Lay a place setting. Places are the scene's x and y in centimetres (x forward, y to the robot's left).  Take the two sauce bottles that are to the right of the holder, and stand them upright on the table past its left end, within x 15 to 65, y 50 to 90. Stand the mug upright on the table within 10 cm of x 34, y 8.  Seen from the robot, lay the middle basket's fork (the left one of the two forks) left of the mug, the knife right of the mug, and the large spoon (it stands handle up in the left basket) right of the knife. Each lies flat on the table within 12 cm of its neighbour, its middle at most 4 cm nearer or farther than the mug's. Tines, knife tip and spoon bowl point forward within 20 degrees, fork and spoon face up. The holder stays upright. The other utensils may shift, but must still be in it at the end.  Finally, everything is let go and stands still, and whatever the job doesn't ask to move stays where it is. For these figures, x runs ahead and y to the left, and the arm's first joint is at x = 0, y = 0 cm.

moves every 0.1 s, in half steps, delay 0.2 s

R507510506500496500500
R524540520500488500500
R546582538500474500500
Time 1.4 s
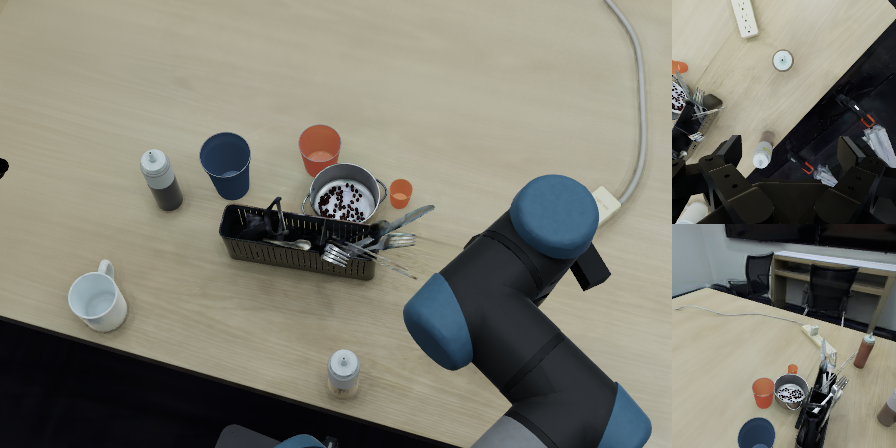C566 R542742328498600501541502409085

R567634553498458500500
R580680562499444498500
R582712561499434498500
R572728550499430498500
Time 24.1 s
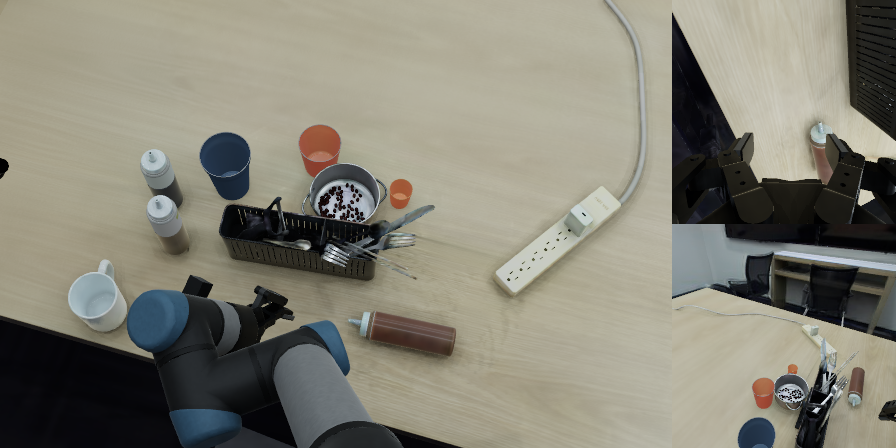C566 R473808339544588517542463583064

hold
hold
hold
hold
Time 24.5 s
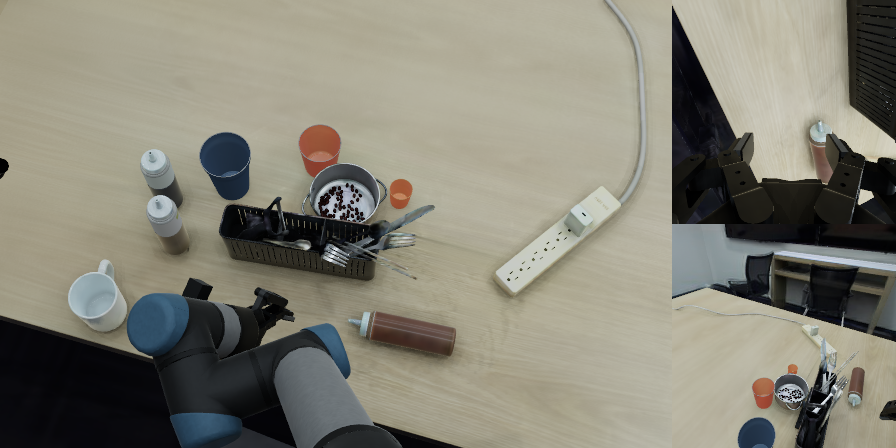C566 R473808339544588518541463583064

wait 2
R509506506
R530520520497496495500
R565540536496490491500
R603560550493484486500
R637574554490480481500
R661580547487478476500
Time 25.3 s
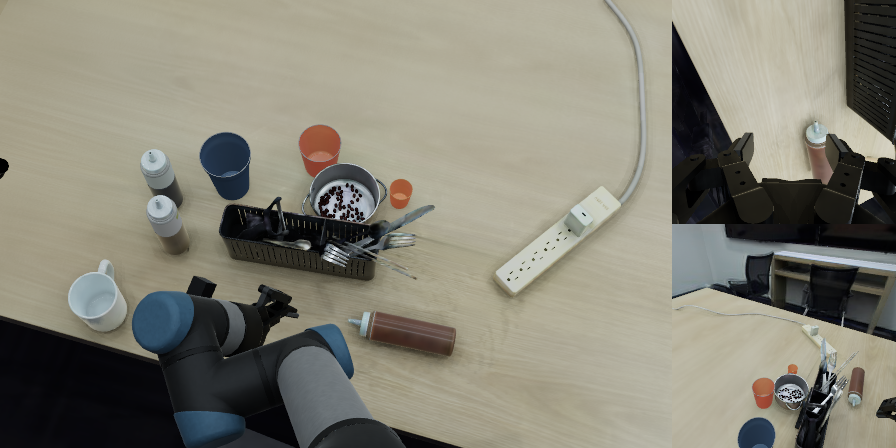C566 R476809341545587519539462584064

R669576534483478475500
R658566520483480475500
R626550508486484480500
R586534500491490487500
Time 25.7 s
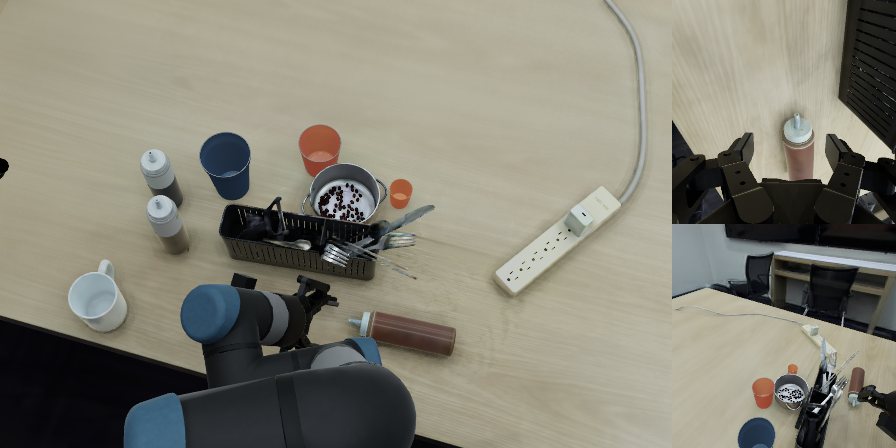C566 R493818348551584519528463589064

R552520496494494492500
R528512496
R515508497
R509506498
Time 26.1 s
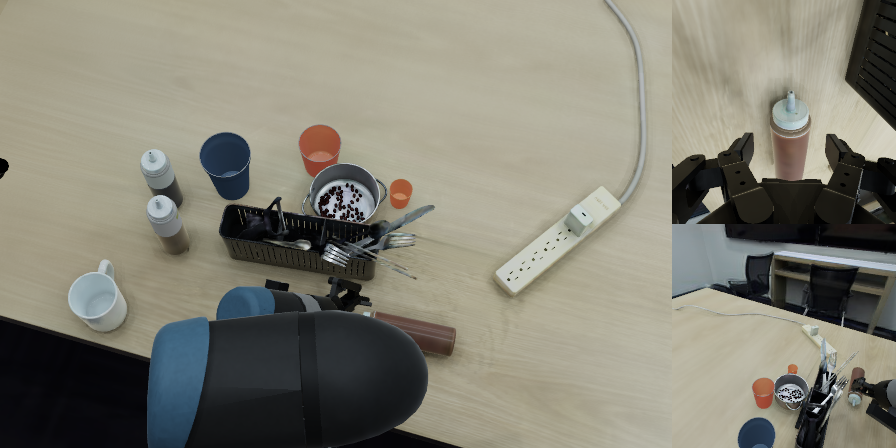C566 R505822348555582519520465592064

R505504497
R503504497
hold
hold
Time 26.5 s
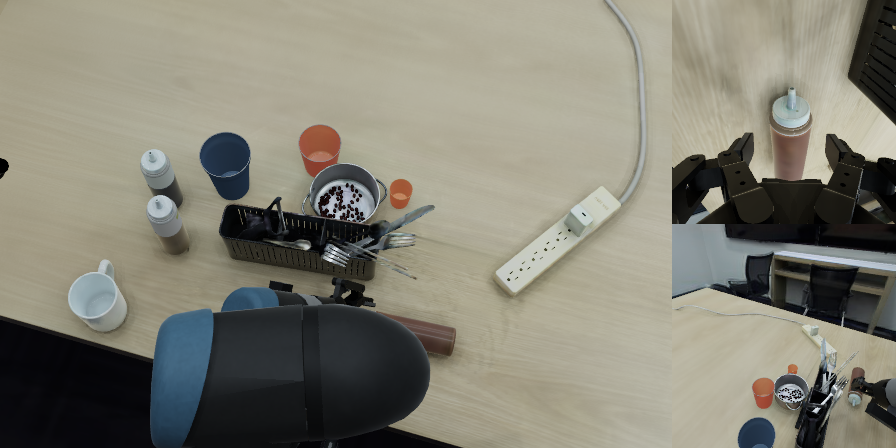C566 R506823348555581518520466592064

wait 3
R505506503
R509514506
R511516507
R513520507
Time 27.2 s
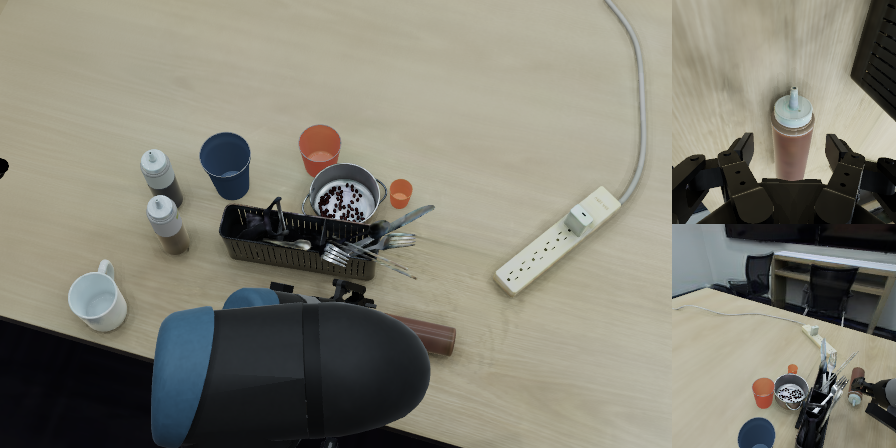C566 R507823348555581518520466592064

R512520509
R514520510
R514520510
R512520509
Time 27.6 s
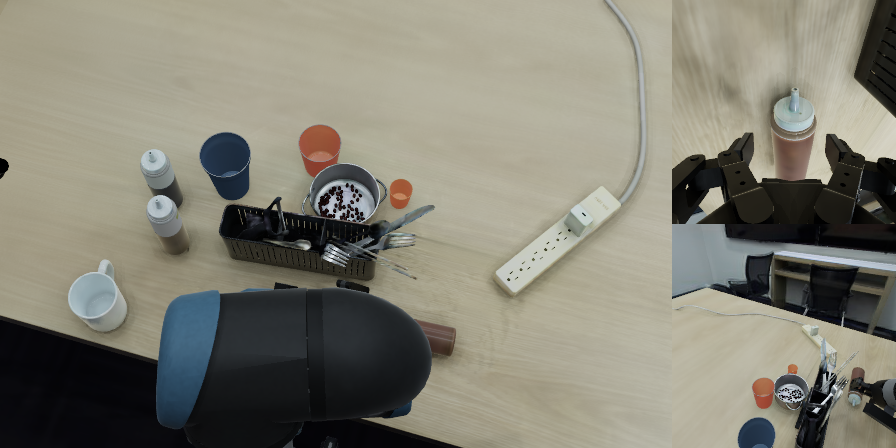C566 R508826348555581518520466592064

R510516509
R508514508
R508512508
R508512508
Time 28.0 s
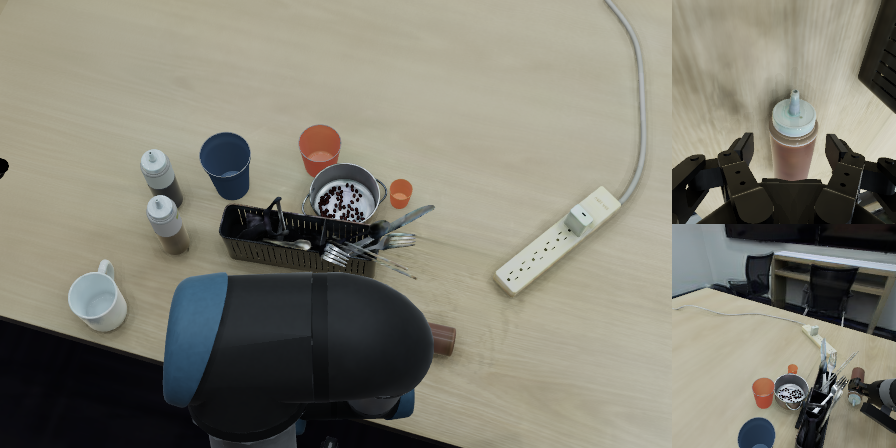C566 R510828349555581518520466592064

R508512508
R506512508
R506510508
R504510507
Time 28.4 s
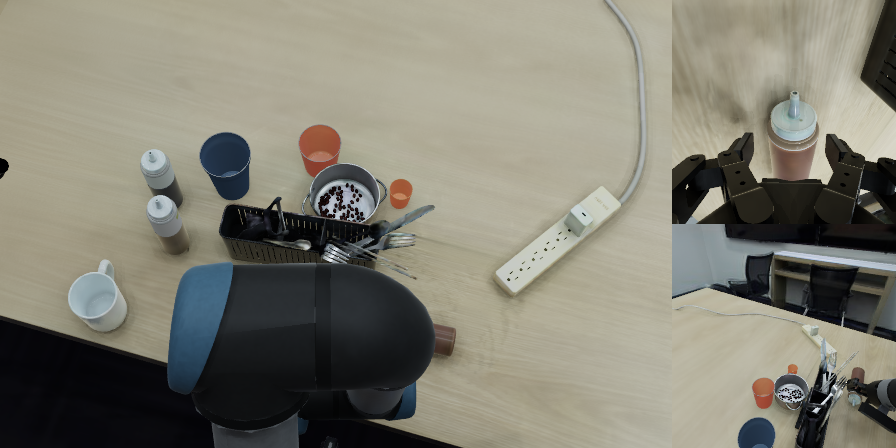C566 R511830350555581518520466592064

R504508507
R504506507
R503506505
R503506505
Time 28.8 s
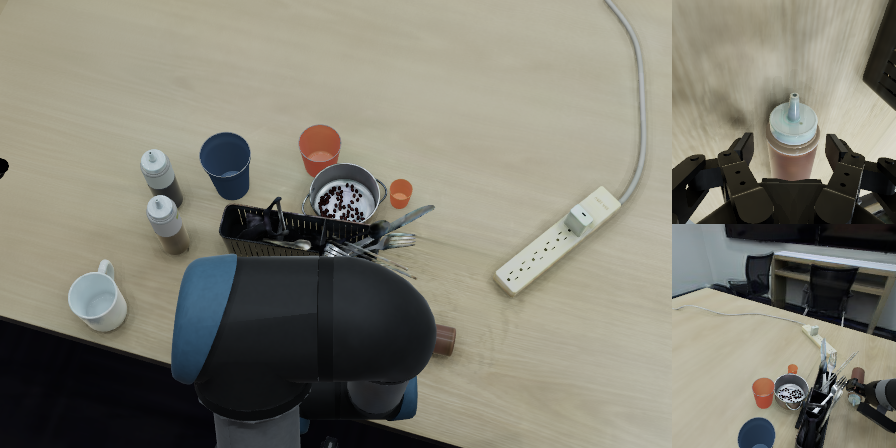C566 R512831350555581518520466592064

R503506505
R504506507
R504506507
R504506507
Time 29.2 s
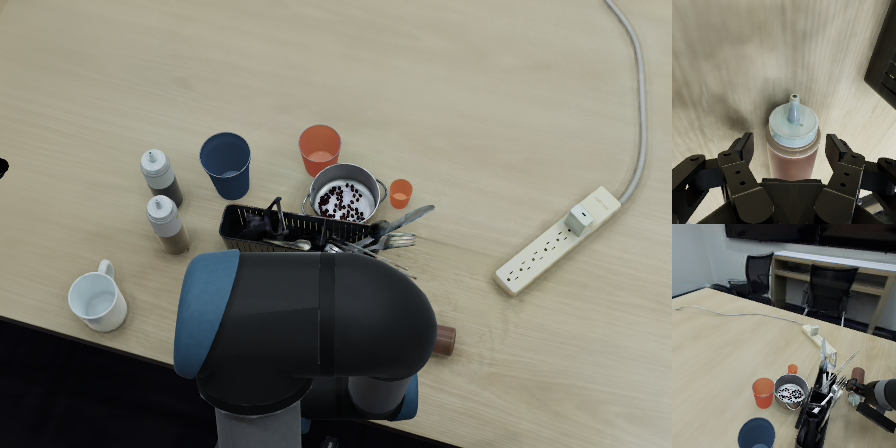C566 R512832350555581518520466592064

R503506505
R503506505
R503506505
R503504505
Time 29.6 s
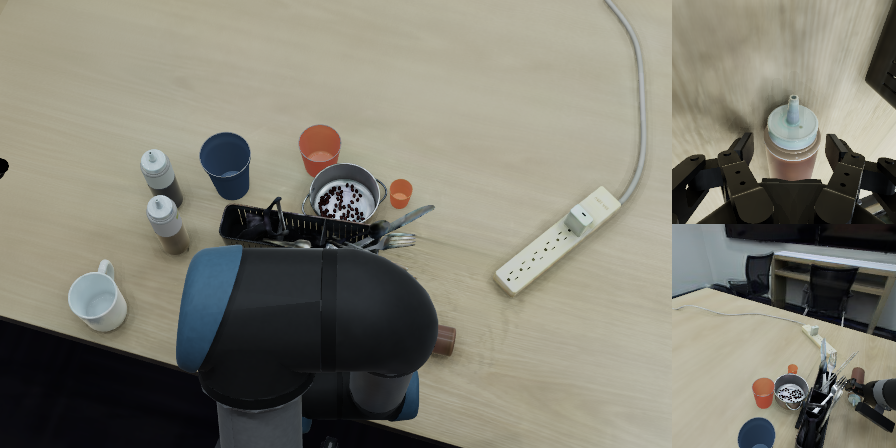C566 R513832350555581518520466592064

R503502505500500500460
R501500504500500500460
R501500504500500500460
R499500504
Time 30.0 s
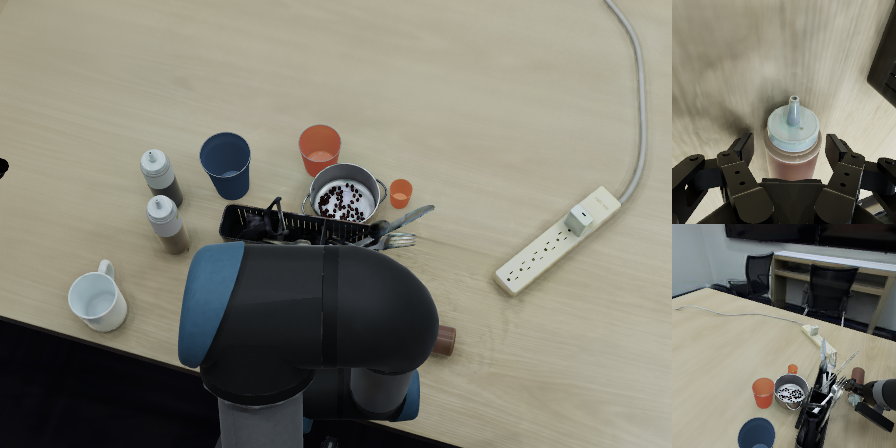C566 R513833351555581518520466592064

R500500502500500500460
R495494497500500500460
R495494497500500500460
R495494497500500500461
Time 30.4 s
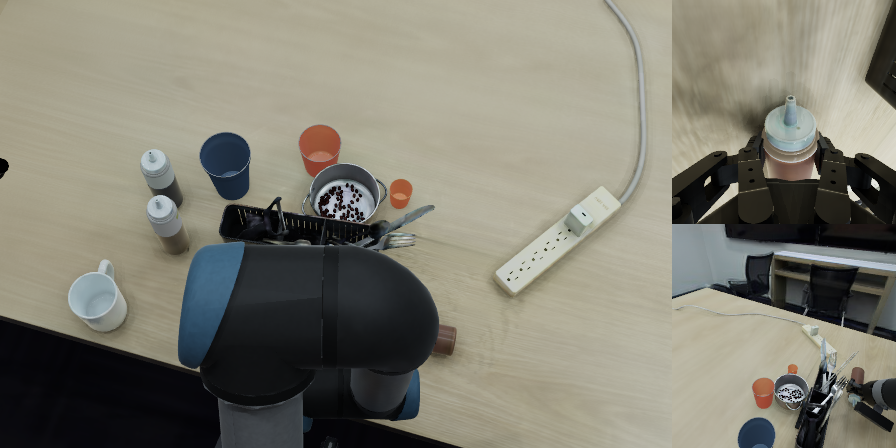C566 R513833351556581518520466592040

R497496497500500500461
R496496499502500500461
R498496500
R498496500
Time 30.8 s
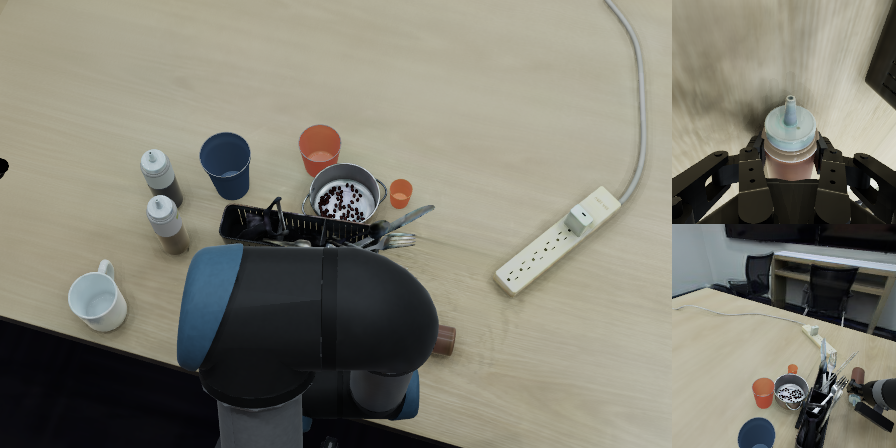C566 R513833351555581517520466592039

hold
hold
hold
hold
hold
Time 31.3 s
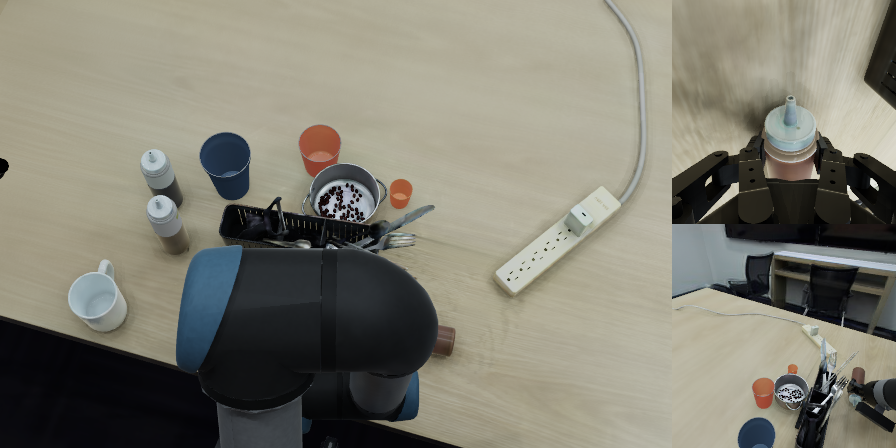C566 R512832351555581518520466592039

hold
R486492497
R455470489508504502490
R412442473516506504490
R375414454523510508490
R354398432529512509490
R357398420529512509490
R384416427523510508490
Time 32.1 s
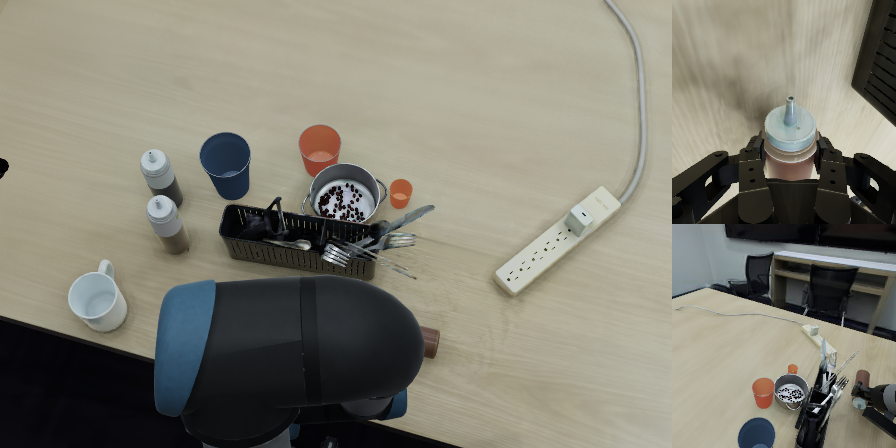C566 R503826348554581522523461589039

R423442444515506506490
R455466464510504502490
R478482478
R490492489
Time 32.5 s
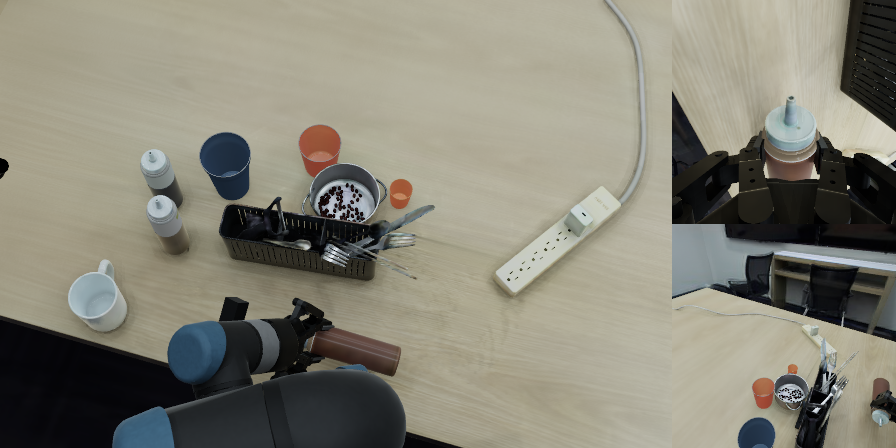C566 R489815340552580528528453584039

R498496493
hold
hold
hold
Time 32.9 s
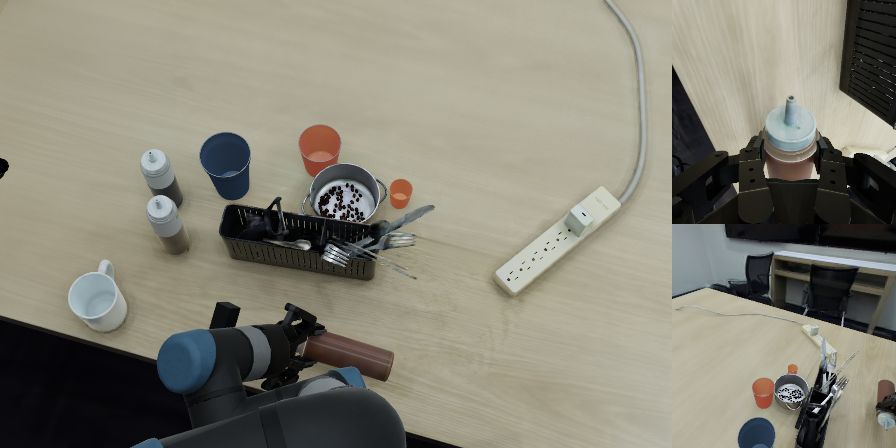C566 R486814338552580529529451582039

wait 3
R496500507501500502490
R482496522509504506490
R461488544520508511490
R431478572535514519490
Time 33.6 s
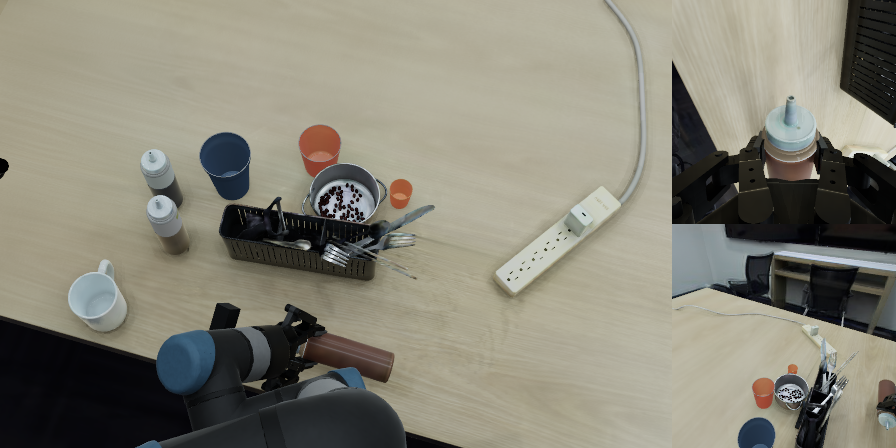C566 R486814338553580529529451582039

R398466597547518528490
R367454618559522539490
R337442631568526549490
R307432637574530559490
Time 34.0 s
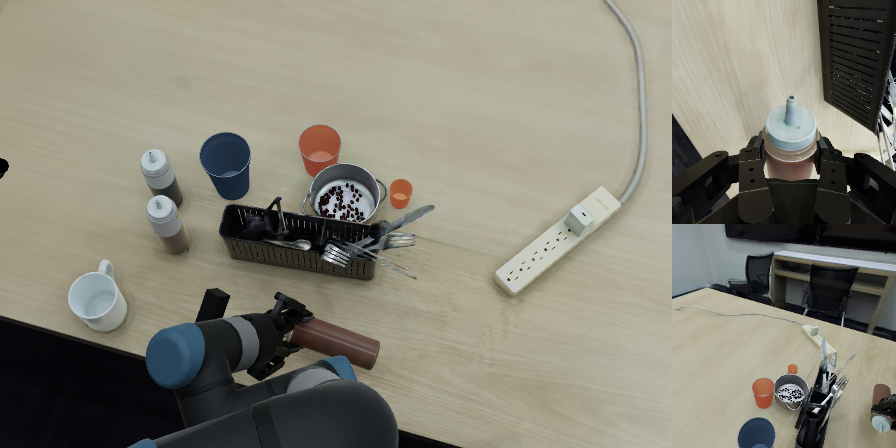C566 R480811345549579536536444574039

R282422635578532570490
R325438602560524558490
R311432594558524565490
R297424583557522571490
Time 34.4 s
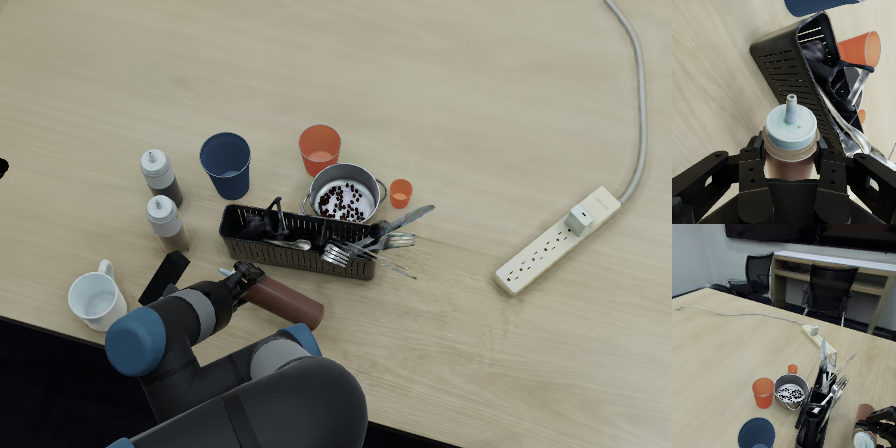C566 R459803361537575554557435550039

R272414577558522582490
R316430556546516567490
R308426546542516572490
R307424534539514575490
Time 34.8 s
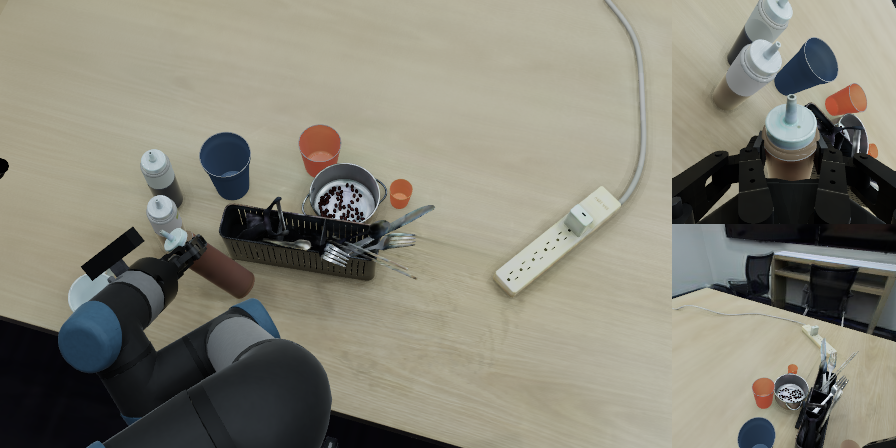C566 R435795372523568569579445529039

R299420524536514581490
R301420514534512582490
R318426503529510577490
R346438498521506565490
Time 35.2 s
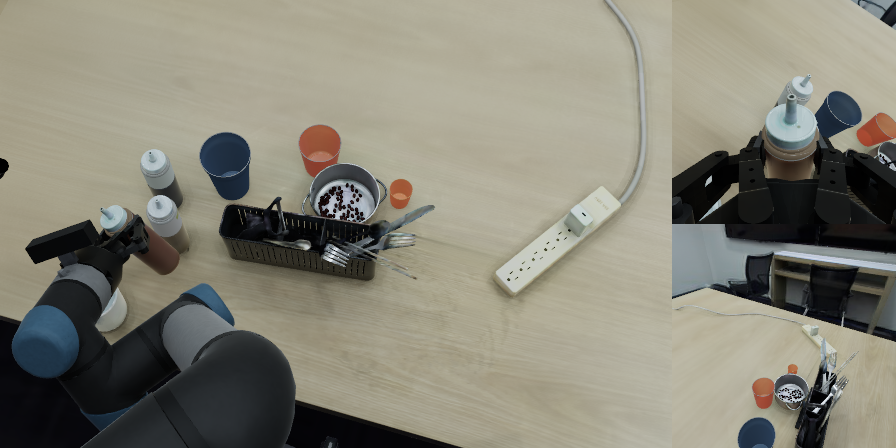C566 R412786377508560579593468515039

R386454495515504549490
R425470496509502533490
R455482497506500520490
R476492498503500511490
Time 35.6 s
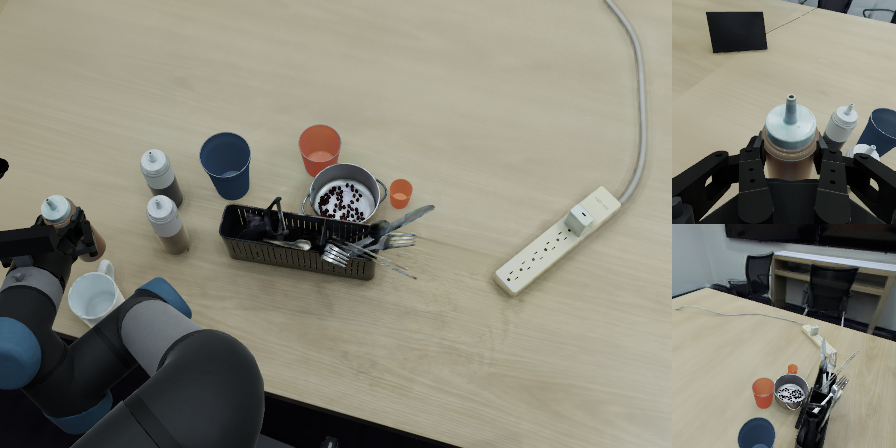C566 R394778377495552585599494510039

R485496501
R492498500
R494500501
R496500501
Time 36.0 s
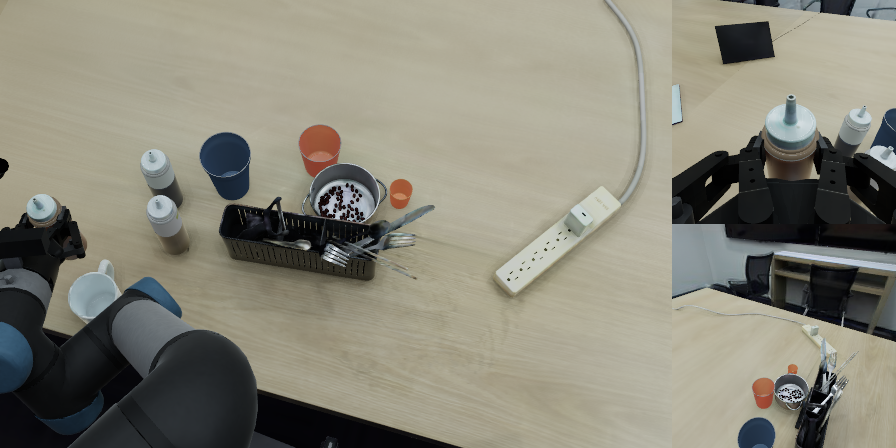C566 R390776377492550586600499509039

hold
hold
hold
hold
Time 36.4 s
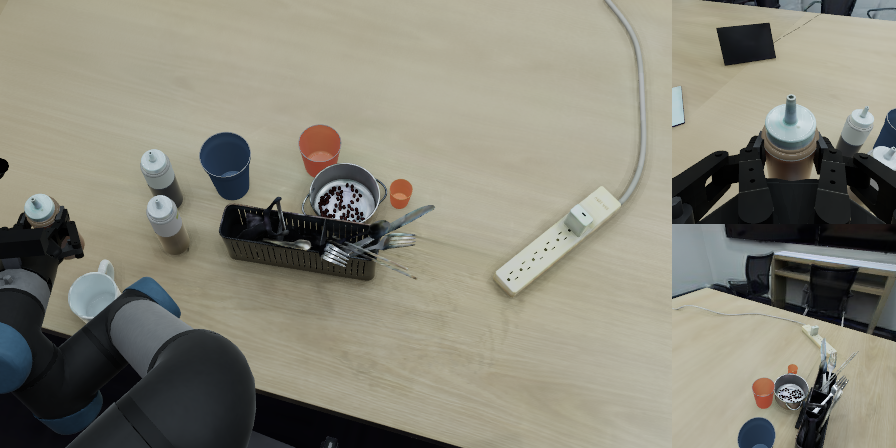C566 R389776377492550586600500509039

hold
R501518513
R505564540
R513622575
R525676603
R537700610
R539680594
